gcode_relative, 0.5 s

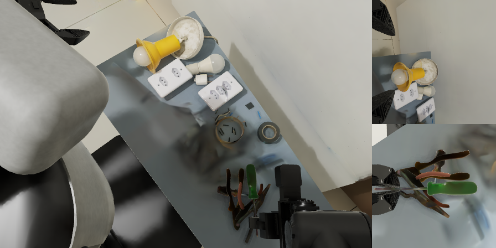R 310 -294 50, -9 17 -98, 79 -59 -17, 4. L 264 352 244, 78 -18 -59, -23 -97 0, 92. Camera 151 -201 971, 18 24 -95, 79 -61 0

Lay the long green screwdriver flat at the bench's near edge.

T1 G91 G1 X0.5 Y-0.4 Z2.4 A0.0 B0.0 C0.0 S0.0
